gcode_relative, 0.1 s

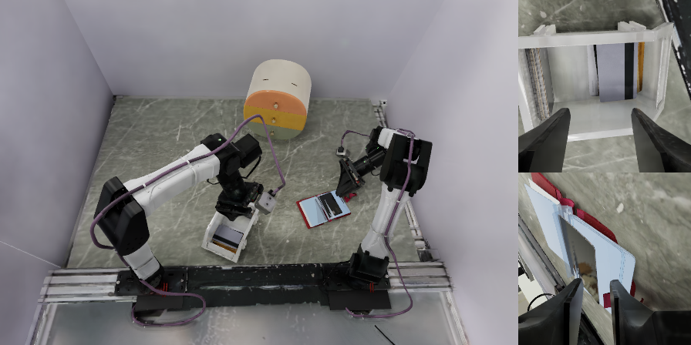R 287 -298 29, -25 75 -61, 19 -58 -79, 23. L 163 53 153, -31 -33 -89, -89 44 15, 46. Camera -175 35 938, 51 -5 -86, -3 -100 4

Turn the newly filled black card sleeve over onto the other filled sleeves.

T1 G91 G1 X0.0 Y0.0 Z0.0 A0.0 B0.0 C0.0 S24.5
T2 G91 G1 X0.3 Y-6.6 Z-1.2 A-0.2 B-0.9 C-1.4 S40.5
